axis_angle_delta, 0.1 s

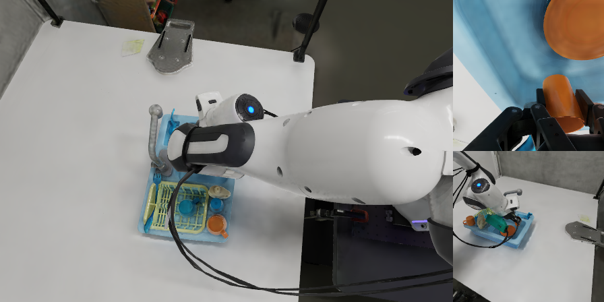R 664 -94 114, 47 -11 -87, 24 97 1, 39. Camera 513 174 829, 5 -31 -95, -99 -15 0

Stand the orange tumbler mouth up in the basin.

position: 0.7 -0.1 -2.2; rotation: -0.38 0.10 0.92 1.6; gripper: 0.0
